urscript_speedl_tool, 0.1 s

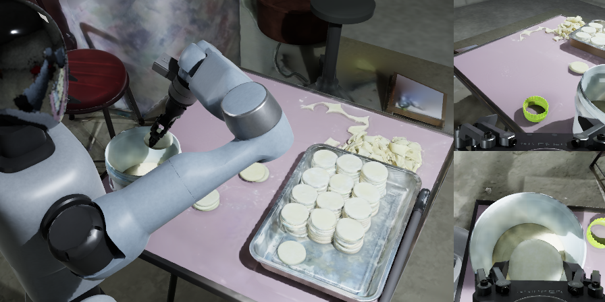R -176 1017 1176, -40 90 19, 44 0 90, 71. L -404 994 1341, 79 57 22, 26 0 -97, 103. Camera 1243, 0 67 74, 100 0 0

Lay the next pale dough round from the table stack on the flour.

speedl(in_tool([0.076, -0.034, 0.029, 0.01, -0.02, 0.02]), a=5) # right
rq_move(84) # right
speedl(in_tool([0.000, 0.000, 0.000, 0.00, 0.00, 0.00]), a=5) # left
rq_move(0) # left
